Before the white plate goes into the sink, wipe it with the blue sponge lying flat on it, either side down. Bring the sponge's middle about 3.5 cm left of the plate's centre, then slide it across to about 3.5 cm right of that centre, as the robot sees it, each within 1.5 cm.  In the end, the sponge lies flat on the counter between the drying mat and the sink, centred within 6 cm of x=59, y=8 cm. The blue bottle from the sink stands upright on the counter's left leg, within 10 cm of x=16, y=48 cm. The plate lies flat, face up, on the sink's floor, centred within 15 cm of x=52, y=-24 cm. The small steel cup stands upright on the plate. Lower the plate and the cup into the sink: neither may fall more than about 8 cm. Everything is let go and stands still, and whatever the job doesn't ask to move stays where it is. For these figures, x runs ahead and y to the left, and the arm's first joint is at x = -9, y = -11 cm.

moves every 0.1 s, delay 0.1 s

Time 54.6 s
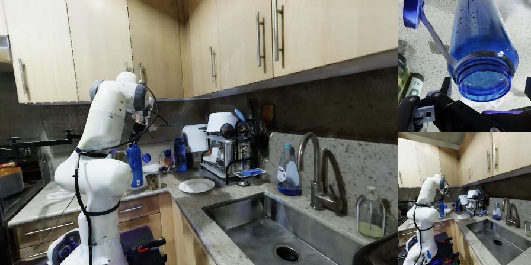C507 R387555565458591503494500400086e425482444

R498498501
R509480499
R521462498499502501500
R534462492498507501500
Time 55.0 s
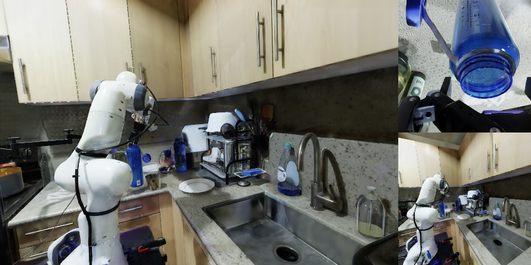C507 R387554565458591503494501400086e425482444

R542469485496512502500
R545484479495516502500
R545497475494518502500
R544506471493520502500
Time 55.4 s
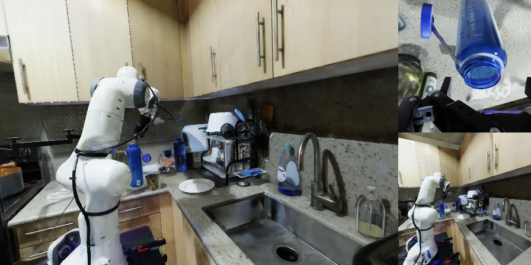C507 R400543564456589507481499402086e427479439

R544508470493521502500
R544508471494521502500
R544507472495522501500
R544507472496522501500
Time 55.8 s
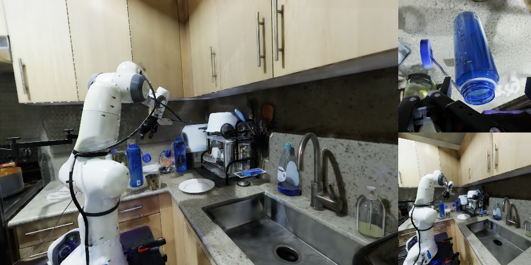C507 R413544558454588510462490408086e429475432

R544507472496522501500
R544507472496522501500
R544507473496523501500
R544507473496523502500
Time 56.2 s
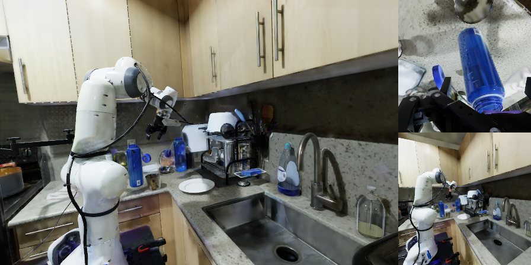C507 R426545552454588515444485419086e429472426

R543507474496523502500
R543507474496522502500
R543507474496522502500
R543508475496522503500
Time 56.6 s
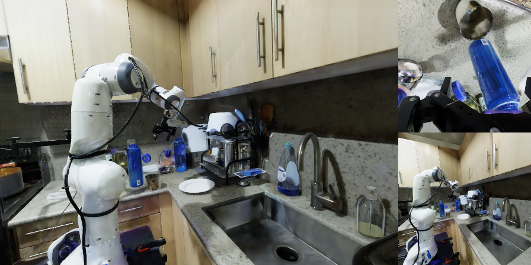C507 R440546546456587521428479434086e428469420

R543508475497522504500
R543508475497522504500
R543508475497522504500
R542508475497522505500
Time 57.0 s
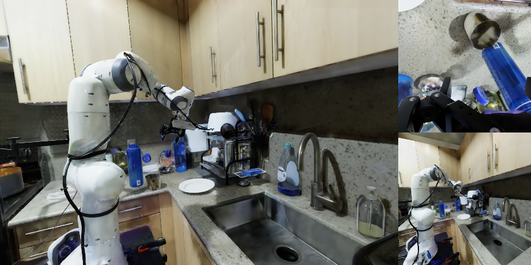C507 R454548540457586528416473452086e429468416

R541508476497521505500
R542508476498521505500
R542509477498521506500
R542509477498521506500
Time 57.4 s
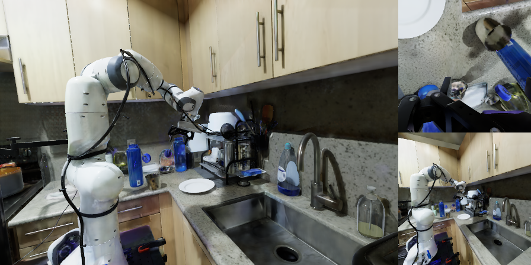C507 R467549534458584534410467472086e429468413

R542509477498521506500
R542509477499521506500
R541509478499521507500
R541509478499521507500
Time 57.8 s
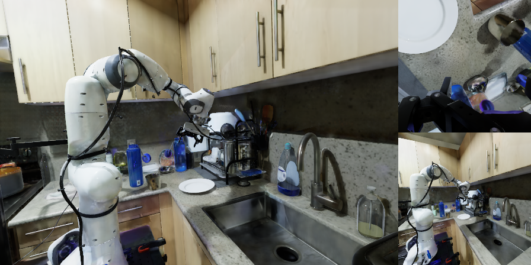C507 R480551528460581542409460491086e431468412

R541510478498521507500
R542511479498521507500
R542512480498521507500
R543514483499521508500
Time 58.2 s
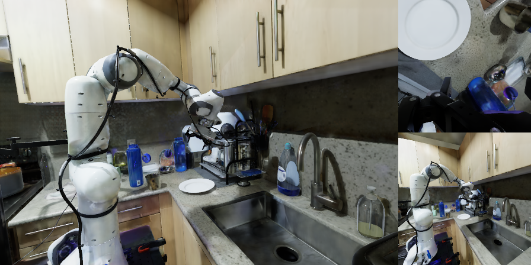C507 R493553521463579549413452511086e433468410

R544516485499521508500
R545519487500521509500
R546521488500521509500
R546522490500521509500
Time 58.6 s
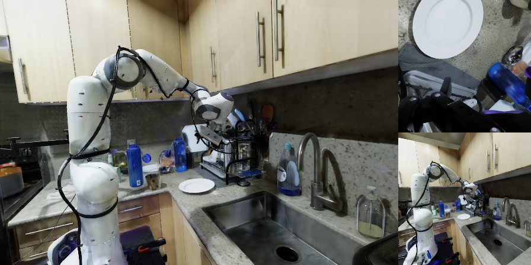C507 R505555517467576556420446527086e436468410

R546523491501520509500
R547523494501520510500
R548524496502520510500
R549525499502519510460
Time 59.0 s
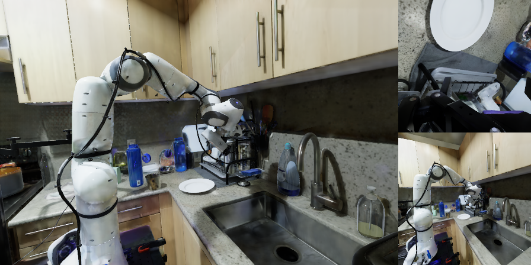C507 R519561512473572564435437543086e441470411

R549526500503519510460
R548528502503519510462
R548529503503518510471
R548530503503518510481
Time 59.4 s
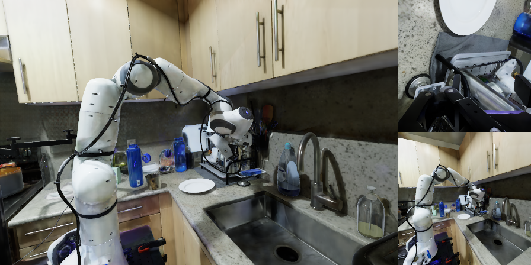C507 R532567511480566572452429551060e449474414

R549530504504518510490
R549530504504518510500
R549530503504518510500
R549531503504519510500
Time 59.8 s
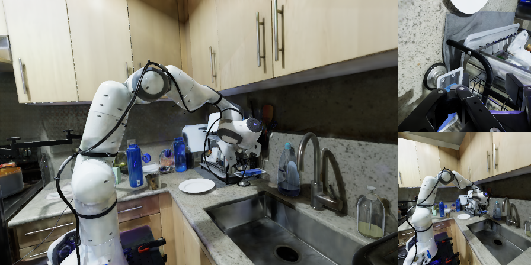C507 R544574511487561579469422555045e457479417

R548529503503518509500
R536523503502513507500
R532520503502511506500
R529518504502510505500
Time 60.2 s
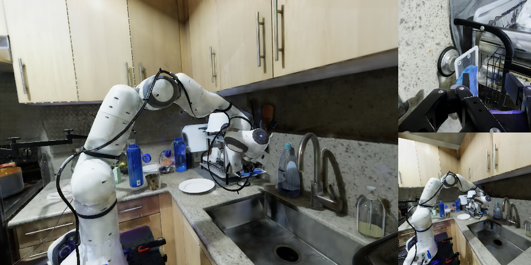C507 R556581511495556583486418555045e464485419

R527516503501510505500
R524516503501509504500
R518513502500506503500
R516512502500505503500
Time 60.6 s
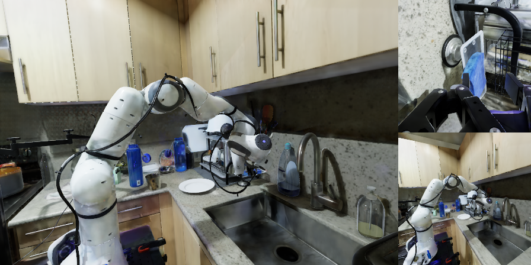C507 R562585511500554584495416554045e467488420

R514511502500504502500
R514510502501505502500
R514511502501505502500
R513511501500505502500
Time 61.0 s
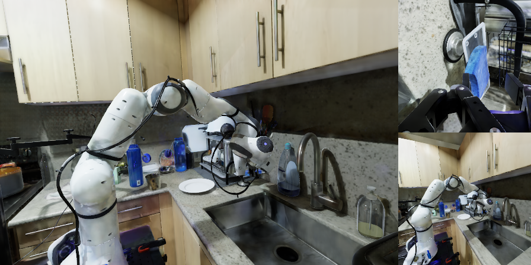C507 R565586511502553585499415553045e469490421

R513512501500504502500
R510510502500503501500
R508508502
R506507502
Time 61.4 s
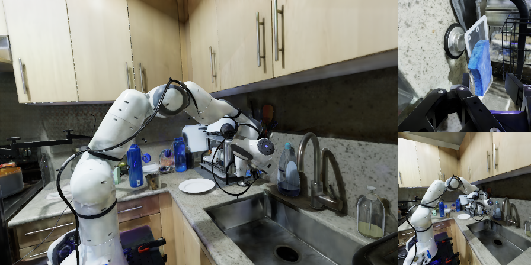C507 R568588511504553585502415552045e470491422

R505506502
R504505501
R503505501
R502504500
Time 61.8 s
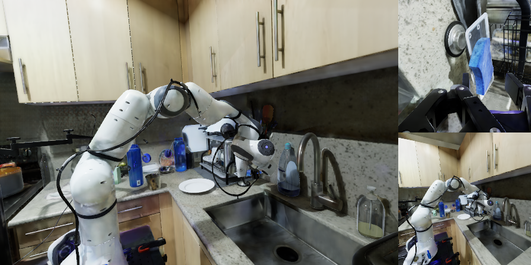C507 R568588511505553585503415552045e471492422

R501502500
hold
hold
hold
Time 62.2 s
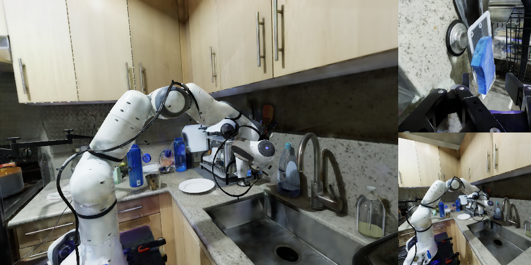C507 R569589512505553585503415553045e472493422

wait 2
R502507503506496501500
R504514506512492501500
R507521510518488502500
R511526510522486501500
R513527513523486500500
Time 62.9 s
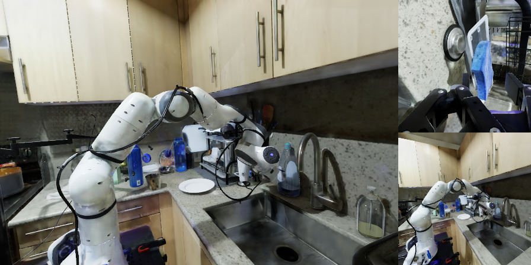C507 R569592513498545589502411545045e476498421

R514526516524486499500
R509518522520489498500
R505510526515491498500
R499502528510494498500
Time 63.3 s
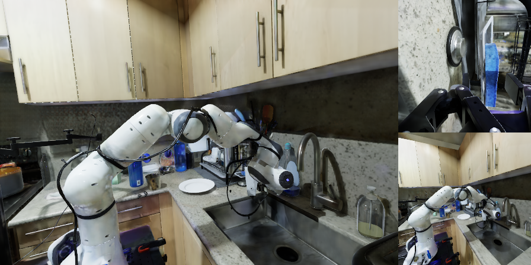C507 R571600516488527595500404528045e487514419

R495495528507496497500
R492492526505497497500
R491493524503498497500
R492497518502498497500
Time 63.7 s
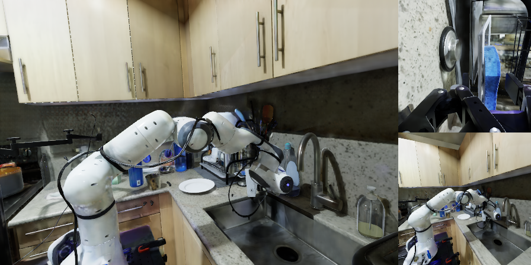C507 R571600522485522596499402522045e489520420

R495500512
R497497508501499498493
R498492506501500498493
R498487506501500498494
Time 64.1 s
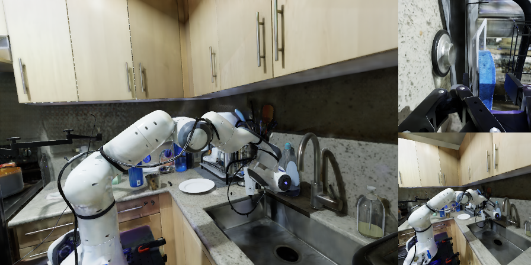C507 R570599525484521597499402521041e488520421

R497484506
R496486505
R495489504
R494493507
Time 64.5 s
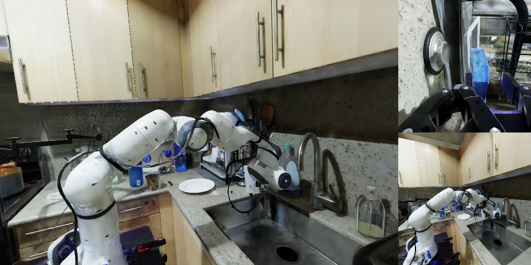C507 R570596526484520597498402520038e488519421

R493496511
R492497513
R492498515
R493498514
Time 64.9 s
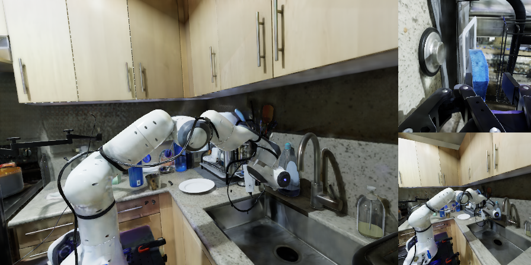C507 R570595527484520597497402519038e488519421

R494498514
R495498513
R495498513
R496498511499500500492
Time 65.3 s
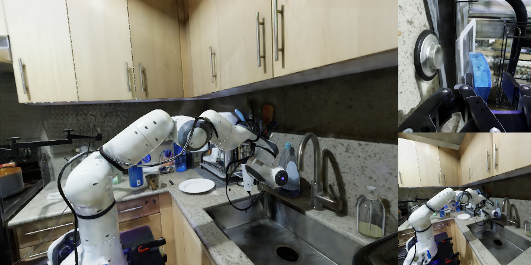C507 R569595531484520597497402520038e487519423

R497499509499500500492
R497499507499500500493
R497500505
R497500505
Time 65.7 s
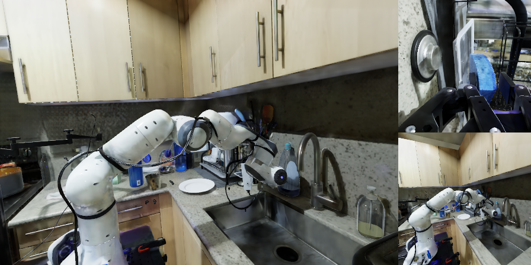C507 R569595532484520597497402520030e487519423

R497500505
R498500504
R498500503
hold
hold
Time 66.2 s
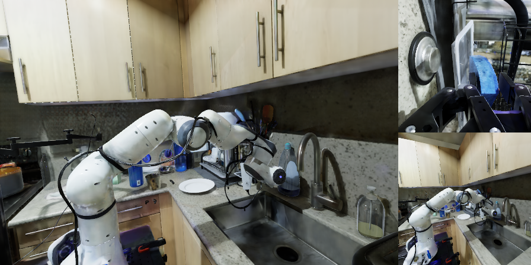C507 R568595533484520597497402520030e487519424

R501499498500500500470
R501499498500500500470
R500499498500500500472
R499499499500500500482
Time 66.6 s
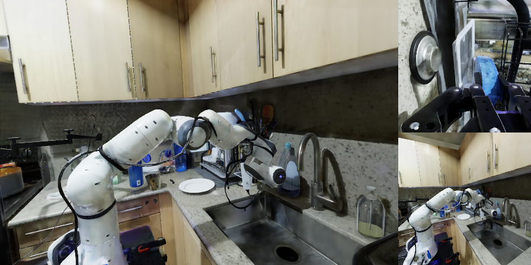C507 R568595533484521597497402521015e487519425

R499499500500500500489
R499499500500500500489
R499499500500500500489
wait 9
R499495490
R500490481
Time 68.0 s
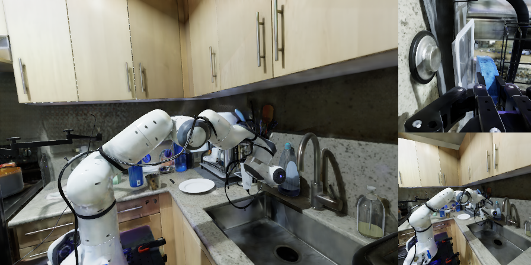C507 R568595533484521596497402521012e487518424

R501489468
R501490456
R490492453500498499490
R479494453499497499490
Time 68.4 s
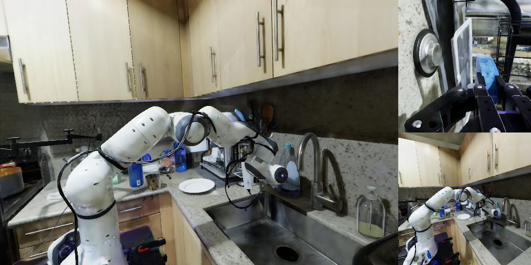C507 R570593526486522597498402522012e486514422

R463496466496496498490
R452497479494495497490
R444496489493495496490
R442497494492496495490
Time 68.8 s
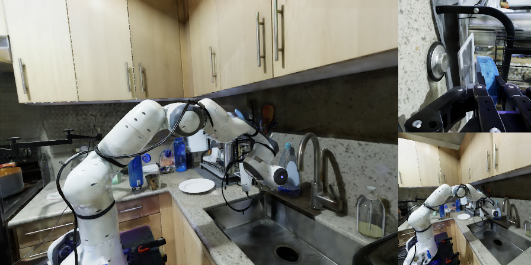C507 R564592518486524596499403524012e483507418

R443499497490496495490
R444500498490497495490
R445500499491497495490
R446501499491497495490
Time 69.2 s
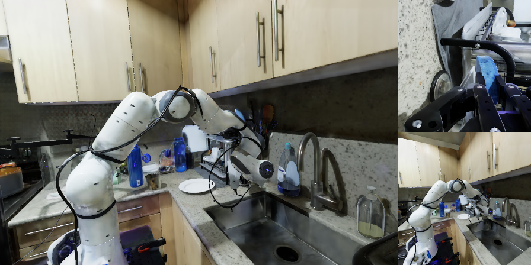C507 R547592518484532593497405532012e474495418

R448501500492497495490
R450501502493497495490
R450502505494498496490
R451503507494498496490
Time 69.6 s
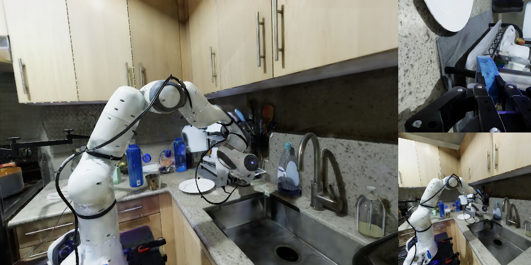C507 R533592519482540590495409540012e466487419

R453503510495498496490
R455502512495498495490
R456502515496498495490
R457502517496498496490
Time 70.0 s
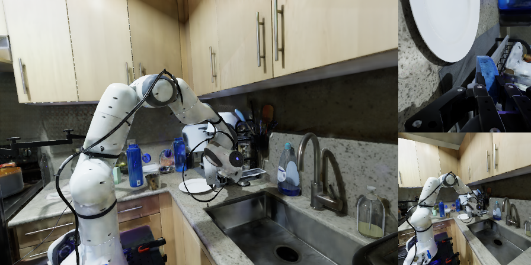C507 R518594522482546587494411546012e459482420

R458503518497498496490
R459503519497498496490
R460503519497499496490
R460503520497499496490
